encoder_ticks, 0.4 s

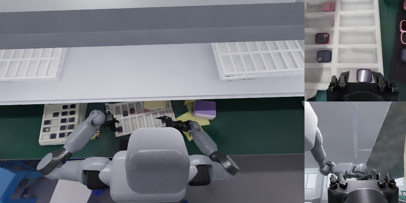R joints -64 48 0 84 68 33 -84, 299 -49 280, 0 89 45, 100 0 1, 63. L joints 50 -27 4 -109 4 34 63, 336 246 75, 6 -33 -94, -98 -17 0, 59. Camera 6 -33 1343, 39 1 -92, -2 -100 -2
1318,2594,2048,3007,2820,2424,1094,63,2616,1742,2093,810,2094,2437,2763,59

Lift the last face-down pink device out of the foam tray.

1318,2594,2048,3007,2820,2424,1094,64,2590,1695,2088,827,2128,2448,2802,59
